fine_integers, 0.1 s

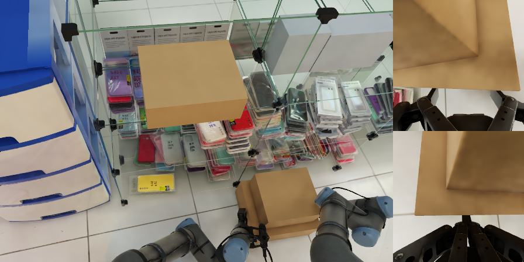R 248 -661 83, 24 40 -89, 97 -4 24, 1. L 264 -364 73, 43 -43 -79, -87 3 -49, 88. Camera 16 5 1319, 49 -18 -86, -20 -98 9
24816,-66052,8312,-20687,-20945,-7042,62,26372,-36413,7321,-19108,22221,-9908,8760

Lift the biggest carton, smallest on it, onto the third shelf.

24929,-65817,8939,-20664,-20903,-7093,3,26284,-36504,7833,-19103,22251,-9923,8760
